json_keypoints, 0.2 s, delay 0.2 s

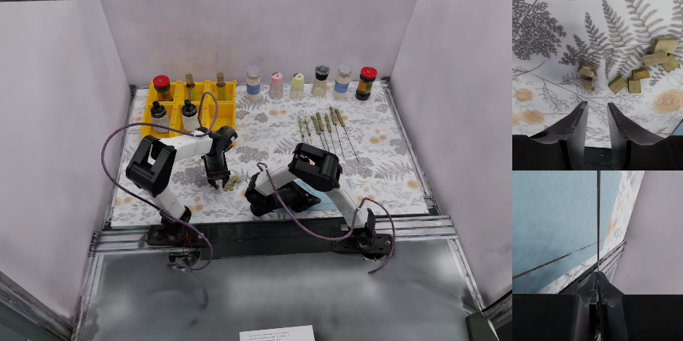R 139 -155 46, 53 -73 -43, 27 -34 90, 1. L 190 184 41, 20 4 -98, 27 -96 2, 20. Camera -593 17 1155, 61 3 -79, 4 -100 0
{"right": {"points": [75.3, -67.0, 97.8, 136.1, -151.2, 36.7, 141.7, -158.4, 55.7]}, "left": {"points": [165.9, 179.6, 158.8, 195.7, 164.6, 41.8, 184.7, 203.6, 41.0]}}

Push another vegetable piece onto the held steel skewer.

{"right": {"points": [75.3, -67.1, 97.9, 136.2, -151.4, 37.2, 141.5, -158.2, 55.3]}, "left": {"points": [167.6, 185.1, 154.2, 203.5, 176.1, 38.1, 189.0, 214.8, 38.0]}}
